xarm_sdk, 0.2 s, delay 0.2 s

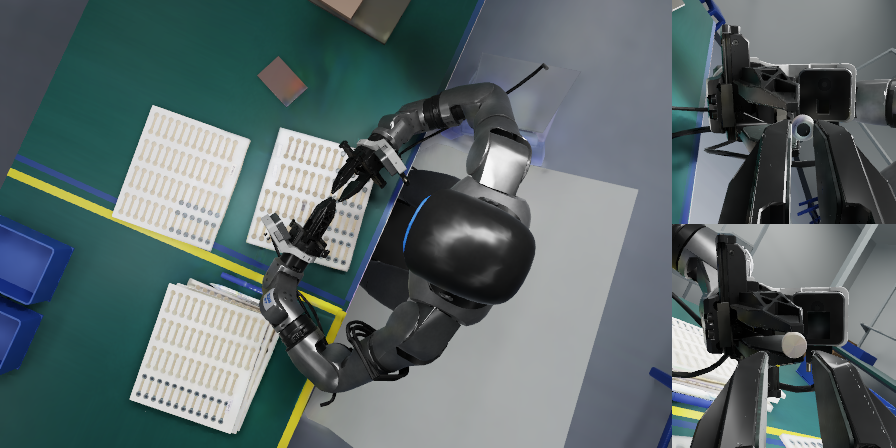R 200 -15 157, 25 92 31, 78 -38 49, 17. L 208 10 164, -15 -98 15, -47 20 86, 8. Camera 175 62 1099, 1 -3 -100, -91 -41 0
right.set_servo_cartesian([200.5, -14.8, 157.0, 57.9, -54.3, -168.0])
right.set_gripper_position(177)
left.set_servo_cartesian([207.7, 10.3, 164.1, 80.3, -29.4, -4.0])
left.set_gripper_position(87)

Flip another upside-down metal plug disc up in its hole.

right.set_servo_cartesian([198.9, -51.8, 157.9, 58.8, -54.3, -173.7])
right.set_gripper_position(190)
left.set_servo_cartesian([215.3, 29.0, 149.1, 93.4, -42.0, -22.2])
left.set_gripper_position(29)
